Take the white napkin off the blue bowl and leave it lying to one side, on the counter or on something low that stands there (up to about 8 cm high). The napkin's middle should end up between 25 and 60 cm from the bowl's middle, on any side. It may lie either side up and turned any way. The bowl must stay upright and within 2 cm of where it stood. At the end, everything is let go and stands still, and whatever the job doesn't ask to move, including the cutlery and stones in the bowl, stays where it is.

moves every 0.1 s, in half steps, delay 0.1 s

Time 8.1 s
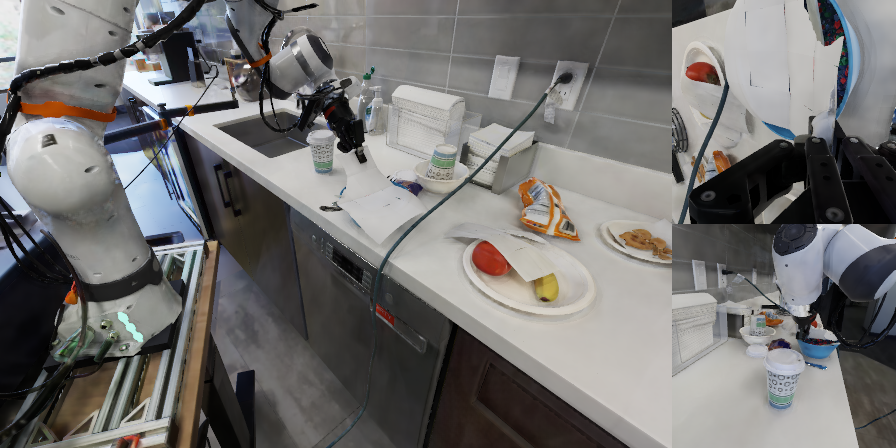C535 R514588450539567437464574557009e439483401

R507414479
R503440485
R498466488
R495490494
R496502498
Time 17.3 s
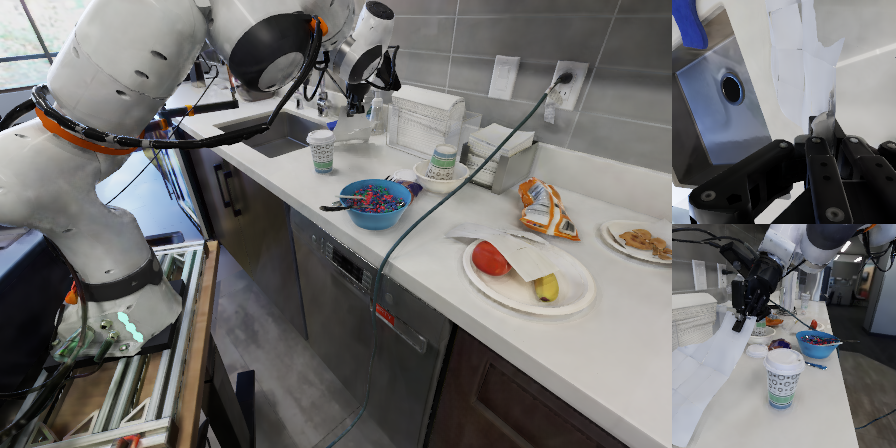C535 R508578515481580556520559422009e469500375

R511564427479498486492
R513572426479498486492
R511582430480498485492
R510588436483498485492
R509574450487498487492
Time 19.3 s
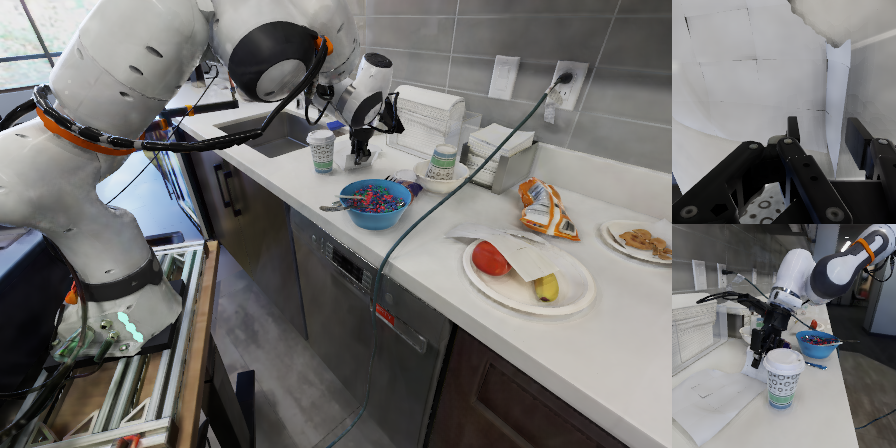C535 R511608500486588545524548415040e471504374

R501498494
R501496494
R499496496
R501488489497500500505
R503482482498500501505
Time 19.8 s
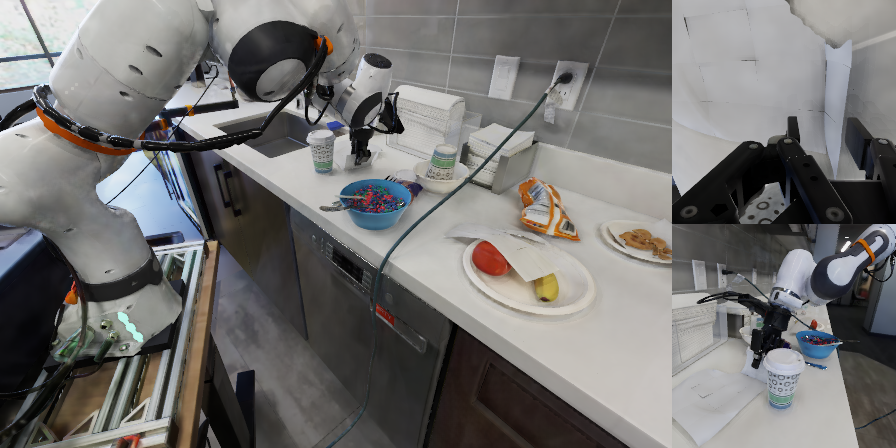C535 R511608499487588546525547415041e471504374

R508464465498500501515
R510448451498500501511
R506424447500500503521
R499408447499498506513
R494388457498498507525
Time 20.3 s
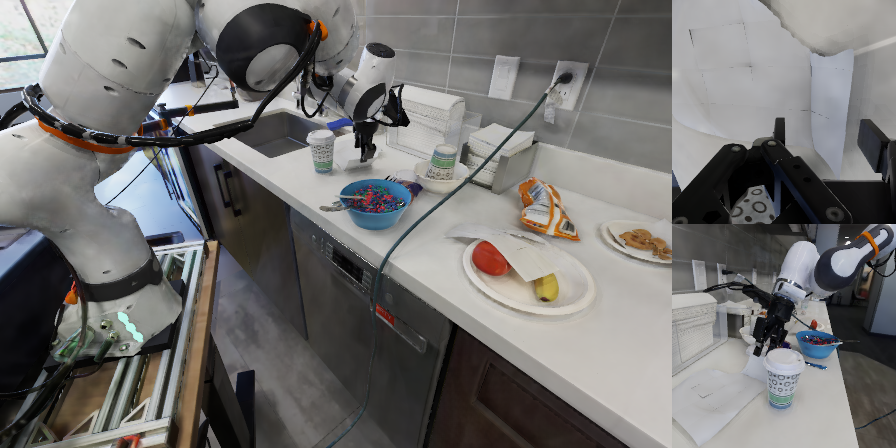C535 R515601494490588546525547415062e469499370

R488374466498498507516
R486386476498498507519
R484404480498498507512
R483442485499498506500
R486468488501498507500e493492482
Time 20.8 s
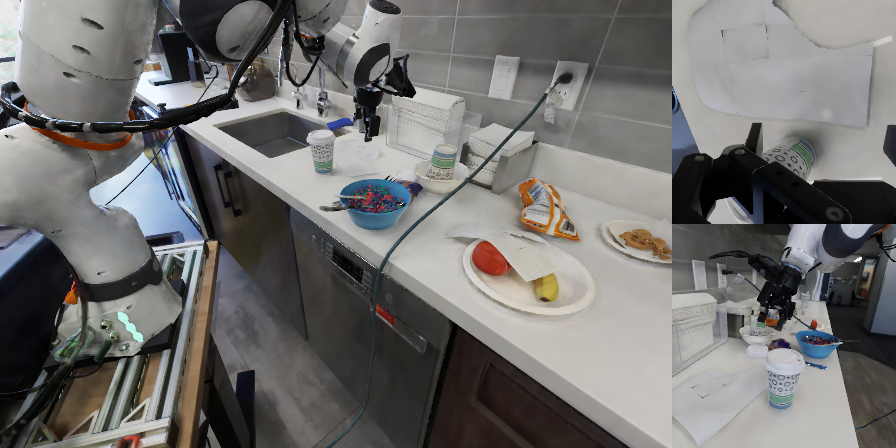C535 R516582490490589545525546415088e463490364

R487486493501498507500e503502485
R488490494502498509500
R492490496502498509500
R493488498502498509500
R496488501503498508500
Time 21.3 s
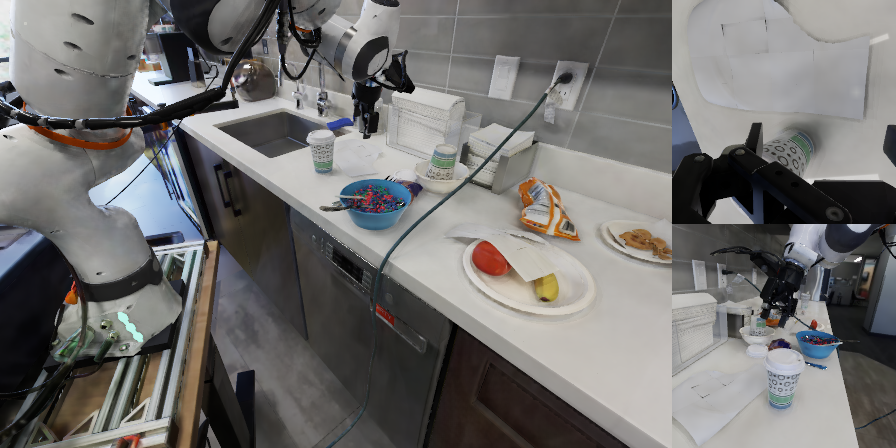C535 R515580488489589544525545414088e462489363

R497492505504500505500
R498496507504500505500
R499498508
R501500507
R504498505
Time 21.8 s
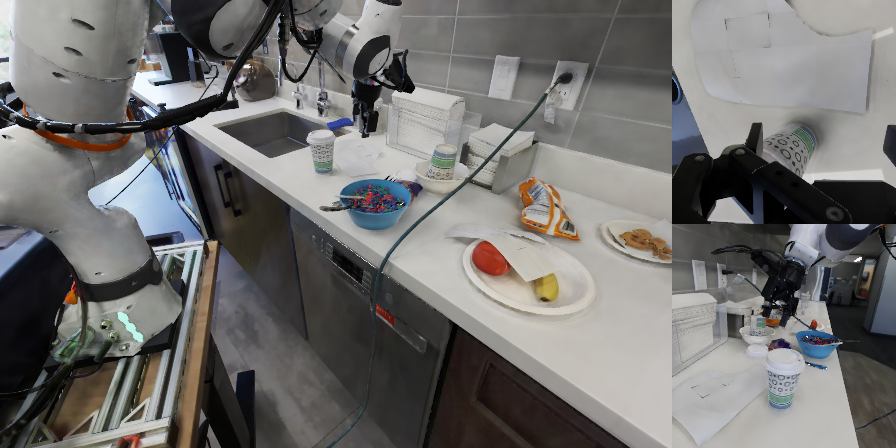C535 R514579488487589545524546415088e463489361

R502498503
hold
hold
hold
hold
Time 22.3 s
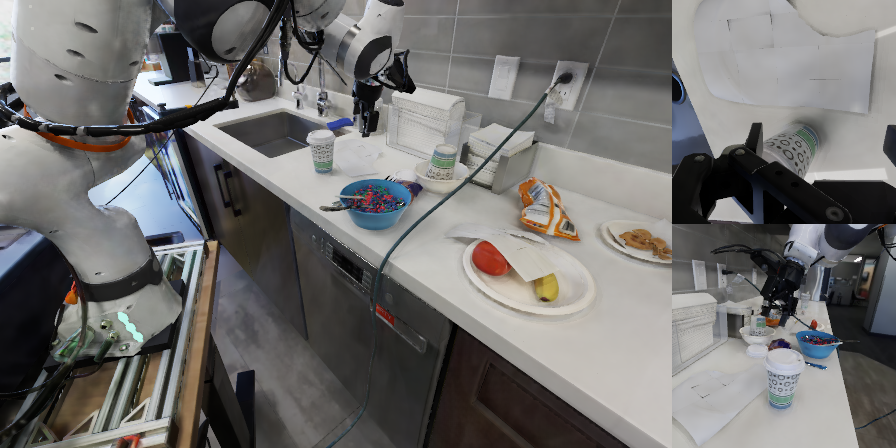C535 R514579488486588545524547415088e463490361

hold
hold
hold
hold
hold
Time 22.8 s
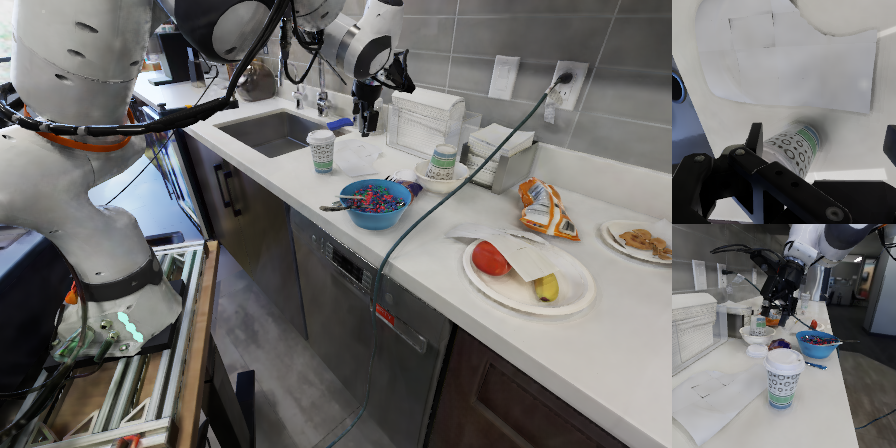C535 R514579489486588545524547415088e463490361

hold
hold
hold
hold
hold
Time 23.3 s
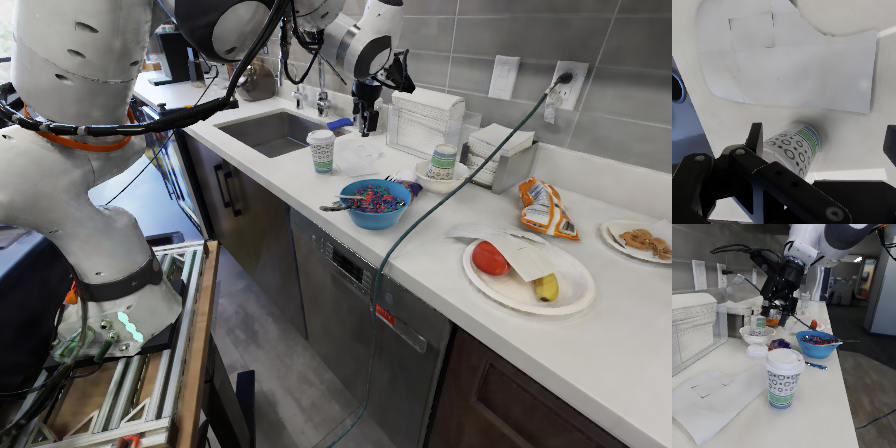C535 R514579489486588545524547415088e463490361

done
